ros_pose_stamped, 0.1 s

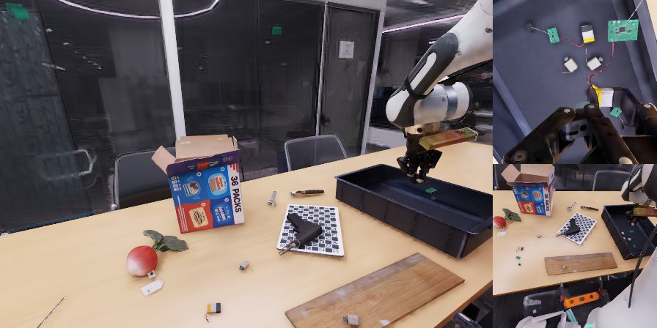R 473 -377 186, -5 -18 -98, 40 90 -18, 30. Camera 106 480 506, 83 -46 -32, -49 -87 -2
pose: {position: {x: 0.4733, y: -0.3767, z: 0.1865}, orientation: {x: -0.206, y: -0.974, z: 0.093, w: 0.006}}
gripper: {position: 0.0297}

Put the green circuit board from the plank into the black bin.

pose: {position: {x: 0.5051, y: -0.4246, z: 0.1751}, orientation: {x: -0.140, y: -0.985, z: 0.102, w: 0.020}}
gripper: {position: 0.0005}
